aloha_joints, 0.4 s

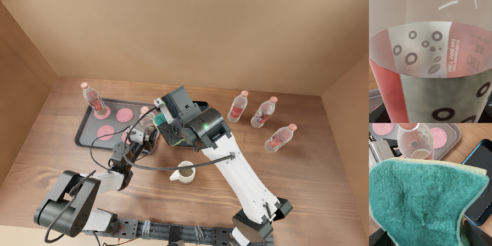R joints 43 104 124 -78 0 -1, 311 37 336, 39 37 -84, 68 -73 0, 56. L joints -12 91 19 65 8 2, 386 145 171, 94 -34 -10, -34 -94 -1, 62. Camera 26 -20 895, 48 2 -88, 8 -100 2
[-0.205, 1.584, 0.338, 1.143, 0.135, 0.032, 0.63, 0.744, 1.813, 2.170, -1.365, 0.001, -0.010, 0.57]

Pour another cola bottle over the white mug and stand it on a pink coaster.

[-0.104, 1.764, 0.459, 1.173, -0.019, 0.011, 0.50, 0.678, 1.770, 2.220, -1.329, 0.003, -0.011, 0.30]
